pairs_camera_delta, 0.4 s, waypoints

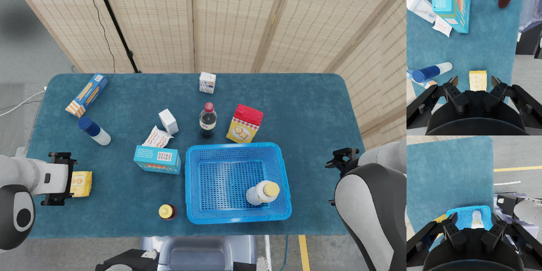R 333 125 552, -4 35 94, -9 93 -35, 84. L -398 130 645, 0 20 98, -1 98 -20, 85. Camera 848, 2 -36 -93

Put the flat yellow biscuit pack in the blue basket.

R: position x=+62 y=-6 z=+0 rotation rx=-0.8 ry=+0.9 rz=-0.8 grip=+1 | L: position x=-49 y=+17 z=+41 rotation rx=+1.4 ry=-0.4 rz=+0.1
